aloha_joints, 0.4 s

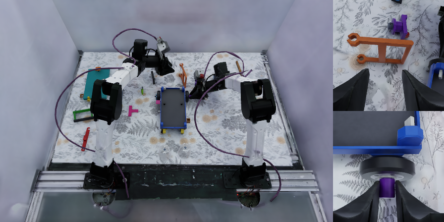R joints 10 125 83 -23 -66 -63, 420 -87 46, 0 93 -38, 100 -1 -1, 17. L joints -17 130 106 -6 54 22, 522 16 149, 26 -92 -29, -96 -29 4, 36. Camera -194 36 937, 50 1 -86, 0 -100 -1
[-0.293, 2.266, 1.848, -0.105, 0.939, 0.381, 0.40, 0.180, 2.179, 1.449, -0.407, -1.155, -1.095, 0.18]

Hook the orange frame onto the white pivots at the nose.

[-0.315, 2.380, 1.863, 0.042, 0.957, 0.381, 0.41, 0.183, 2.183, 1.459, -0.434, -1.130, -1.099, 0.00]
